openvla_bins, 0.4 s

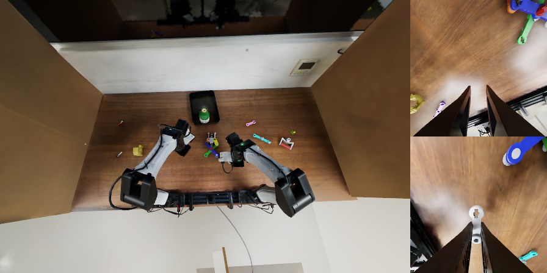R 172 148 850, 1 38 92, 0 -93 38, 14. L -130 83 827, 1 36 93, 83 51 -21, 26. Camera 910, -1 -37 -93

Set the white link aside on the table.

166 108 140 128 122 110 0 128 128 128 128 128 128 71
